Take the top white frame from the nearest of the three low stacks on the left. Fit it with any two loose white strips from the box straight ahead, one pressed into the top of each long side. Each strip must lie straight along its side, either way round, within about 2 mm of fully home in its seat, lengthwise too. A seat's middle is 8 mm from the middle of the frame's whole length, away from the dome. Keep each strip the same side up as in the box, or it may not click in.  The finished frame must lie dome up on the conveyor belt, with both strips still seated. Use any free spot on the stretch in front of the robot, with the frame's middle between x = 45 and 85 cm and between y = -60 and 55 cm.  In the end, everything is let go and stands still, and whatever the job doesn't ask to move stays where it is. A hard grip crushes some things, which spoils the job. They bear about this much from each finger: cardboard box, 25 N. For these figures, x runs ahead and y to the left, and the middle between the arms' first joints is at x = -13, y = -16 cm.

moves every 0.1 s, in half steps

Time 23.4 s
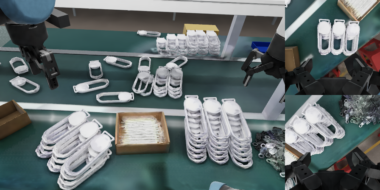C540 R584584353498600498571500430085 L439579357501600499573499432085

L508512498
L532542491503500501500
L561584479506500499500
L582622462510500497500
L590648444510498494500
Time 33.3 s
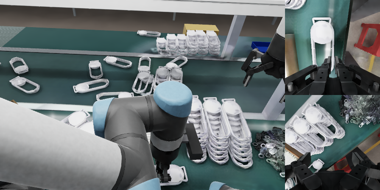C540 R584584353498600498571500430085 L516636324499600500505500400009

L500496500
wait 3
L500498516
L494496559
L481498612
L464498654
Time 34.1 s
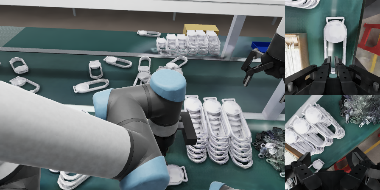C540 R584584353498600498571500430085 L514636337500600500505500400009

L446502667
L439504650
L451506604
L477504548
L495502512
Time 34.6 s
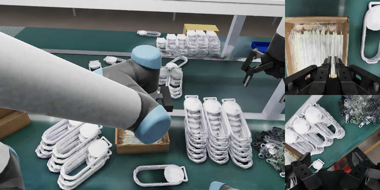C540 R584584353498600498571500430085 L504636362500600500505500400009

hold
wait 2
L500506500
L501512497
L501516497
L501516497
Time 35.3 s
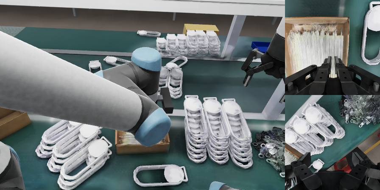C540 R584584353498600498571500430085 L505638362500600500505500400009

L499514498
L498514497
L498512497
L498512497
L498512497
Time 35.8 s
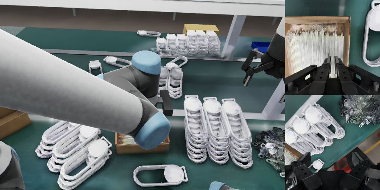C540 R584584353498600498571500430085 L505640362500600500505500400009

L498512497
L500510496
L500508496
L498506497
L498506497
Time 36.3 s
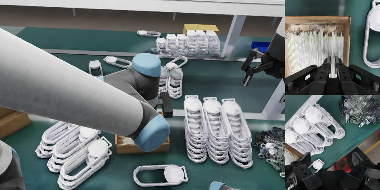C540 R584584353498600498571500430085 L505641361500600500505500400009

L499508498
L499508498
L497508499
L496508498
L496510498
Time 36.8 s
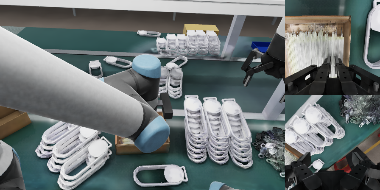C540 R584584353498600498571500430085 L505643361500600500505500400009

L496508498
L499506498
L499506498
L499508498
L497506499
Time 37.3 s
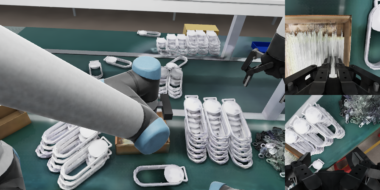C540 R584584353498600498571500430085 L505644361500600500505500400009

L497504499
hold
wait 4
L499500498500500500493
L499500498500500500493
L499500498500500500495
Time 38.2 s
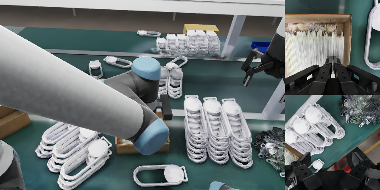C540 R584584353498600498571500430085 L505644361500600500505500400002

hold
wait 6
L500488500
L500476500
L501472502
L505474493
